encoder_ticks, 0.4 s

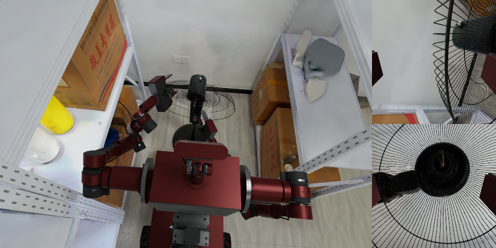R joints 97 -96 -114 -87 46 3 -132, 476 -28 943, 90 43 7, -1 -14 99, 92. L joints -125 -99 150 -141 19 109 33, 513 149 1195, 85 -40 -33, -46 -28 -84, 92. Camera -175 37 2082, 46 2 -89, 8 -100 2
3149,956,755,1053,2572,2078,548,92,628,926,3752,439,2259,3285,2428,92

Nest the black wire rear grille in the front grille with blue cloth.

3174,924,723,1091,2527,2041,487,92,628,926,3752,439,2259,3285,2428,92
